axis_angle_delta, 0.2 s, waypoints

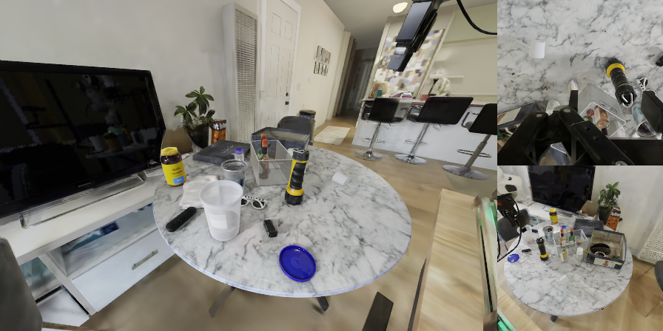R 339 7 428, 15 1 -99, -4 100 1, 64. Camera 227 547 391, 69 -57 -45, -64 -77 0

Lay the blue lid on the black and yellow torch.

position: 0.0 5.2 -5.5; rotation: 0.00 0.80 -0.59 1.7; gripper: 2.8
